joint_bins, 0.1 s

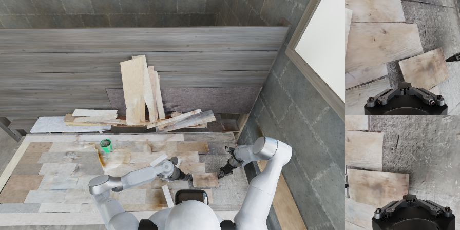R joints 60 66 -152 90 144 -35 -32, 406 -264 21, -14 35 -93, 9 -93 -36, 0. L joints 5 -52 51 -106 -134 28 -45, 392 -82 24, 10 -59 -80, -22 -80 56, 0. Camera -97 48 1228, 67 0 -74, 0 -100 0

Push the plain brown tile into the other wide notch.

128 128 128 128 128 128 128 0 124 129 133 128 127 126 132 0
